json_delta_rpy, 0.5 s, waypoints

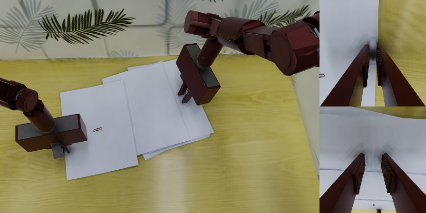R 547 -113 19, -9 27 -96, -94 -33 0, 22. L 383 252 19, 0 0 -100, -17 98 0, 8. Camera 62 -17 893, 46 -2 -89, -4 -100 0

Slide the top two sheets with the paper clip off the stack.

{"right": {"position": {"x": 0.0, "y": 0.3, "z": 0.2}, "rotation": {"roll": -0.2, "pitch": -0.3, "yaw": -0.3}}, "left": {"position": {"x": -1.8, "y": 6.1, "z": -2.0}, "rotation": {"roll": 0.0, "pitch": -0.2, "yaw": 0.3}, "grip": 0.00}}
